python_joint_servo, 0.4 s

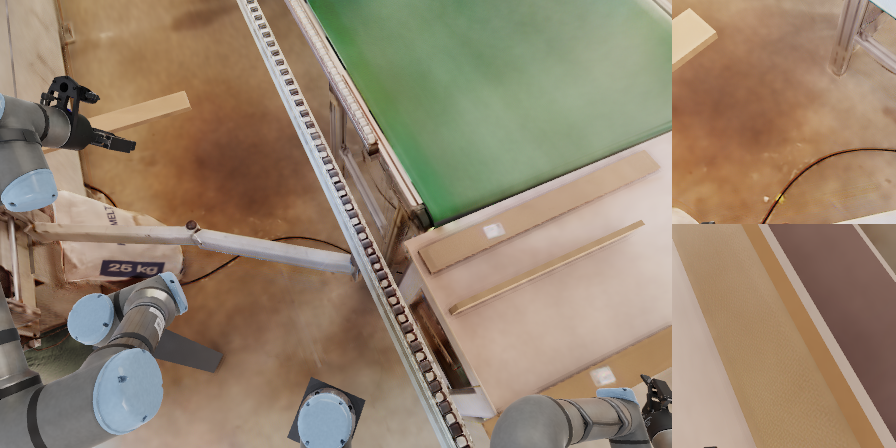R joints -156 -143 -72 -36 132 24, 371 -1042 53, 72 4 -70, -69 -11 -72, 87. L joints -45 -52 -110 -85 70 41, 374 361 432, 50 0 -87, 1 -100 0, 88. Camera 44 -314 1187, 38 15 -91, 37 -93 0
right.servo_j([-2.731, -2.499, -1.251, -0.621, 2.308, 0.412])
right.gripper.move(0.087)
left.servo_j([-0.779, -0.909, -1.928, -1.490, 1.215, 0.708])
left.gripper.move(0.088)

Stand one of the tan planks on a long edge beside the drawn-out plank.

right.servo_j([-2.811, -2.692, -1.027, -0.918, 2.667, -0.160])
right.gripper.move(0.047)
